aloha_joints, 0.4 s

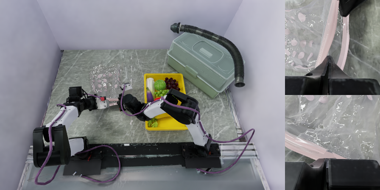R joints 61 122 60 36 18 28, 290 142 24, 69 60 -41, 51 -80 -31, 0. L joints 4 67 26 -13 43 83, 276 233 68, 49 -65 -59, -84 -15 -53, 1. Camera -206 22 942, 51 -2 -86, -2 -100 1
[0.077, 1.161, 0.455, -0.224, 0.748, 1.448, 0.02, 1.070, 2.131, 1.043, 0.635, 0.317, 0.495, 0.00]

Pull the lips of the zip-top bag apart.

[0.077, 1.081, 0.482, -0.296, 0.774, 1.447, 0.00, 1.069, 2.135, 1.035, 0.588, 0.335, 0.491, 0.00]
